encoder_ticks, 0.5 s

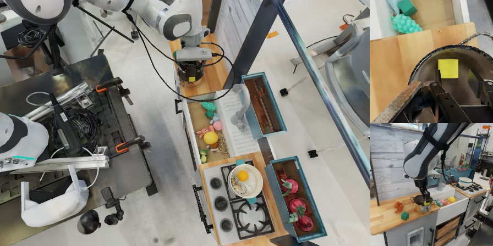R joints 33 68 -24 -77 8 132 -56, 660 130 60, -5 -30 -95, -95 30 -4, 41. Camera 450 -341 883, 11 30 -95, 93 -35 0
2427,2822,1780,1176,2138,3548,1416,41

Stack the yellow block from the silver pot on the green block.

2414,2869,1786,1213,2140,3573,1417,41
